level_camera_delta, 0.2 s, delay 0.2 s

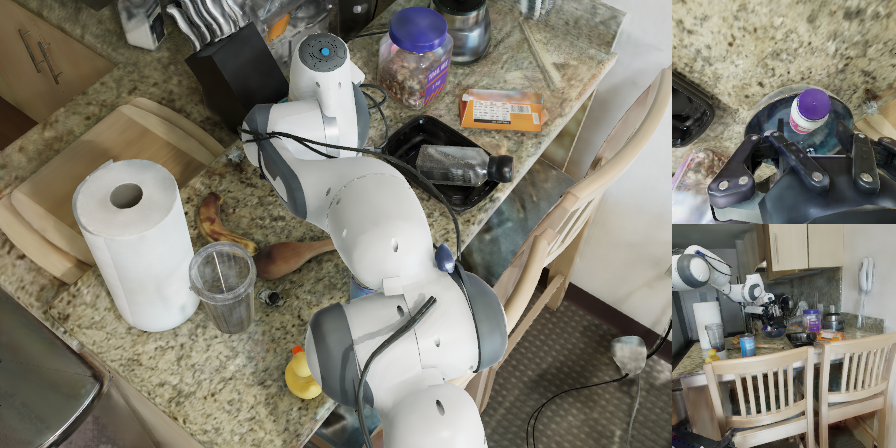R -52 1022 901, -9 94 34, -100 -8 -5, 65. Camera 1124, 0 82 57, 100 0 0

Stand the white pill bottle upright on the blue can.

R493534512500500502499
